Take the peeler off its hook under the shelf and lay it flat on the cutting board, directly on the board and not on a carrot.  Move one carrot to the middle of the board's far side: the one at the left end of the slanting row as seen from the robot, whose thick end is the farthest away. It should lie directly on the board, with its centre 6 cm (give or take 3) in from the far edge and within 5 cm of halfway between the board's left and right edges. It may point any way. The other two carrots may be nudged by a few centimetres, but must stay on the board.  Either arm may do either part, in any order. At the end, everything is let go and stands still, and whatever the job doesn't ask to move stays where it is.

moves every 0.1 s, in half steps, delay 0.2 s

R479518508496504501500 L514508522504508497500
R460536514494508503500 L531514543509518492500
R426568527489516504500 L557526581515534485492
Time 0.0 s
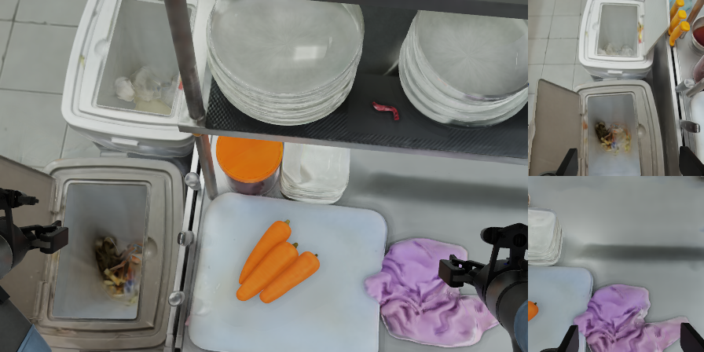C572 R589767304505589546600499492088 L408763321504587548600501491088

R399594536483522507500 L577536609522548479492
R376614545481526508493 L596544634528558474487
R363626549477530509493 L607548648531566471487
R353634551477530509490 L612550655533570471489
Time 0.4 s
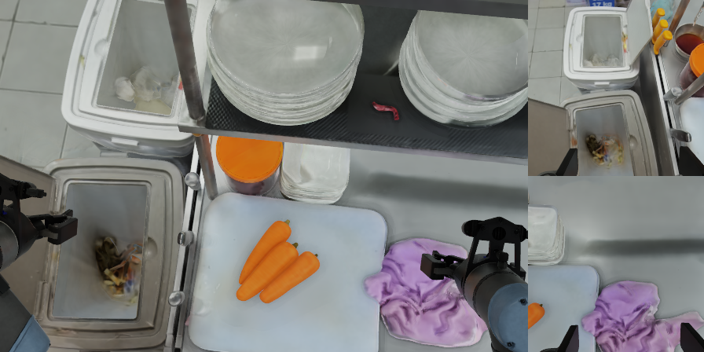C572 R582773307505591542599500486088 L413765329514584552598497479084

R349636552478532511490 L616552657535572469489
R347638552476532511492 L616552657535574469489
R345640553476534511494 L616552657537574468489
R345640553476534511493 L616552657537574468489
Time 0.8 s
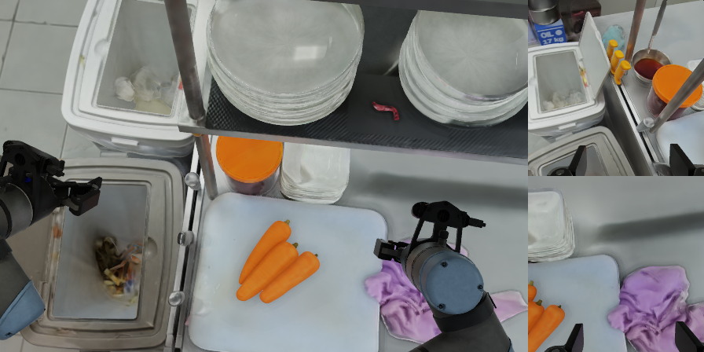C572 R565789314506594533597502474080 L426771347539574555587490452072

R345642553476534511495 L614550657537574468490
R345642553476532511493 L615550659537574468489
R343640553476532511494 L615550659537574468489
R344638555476532511494 L614550657535572469489
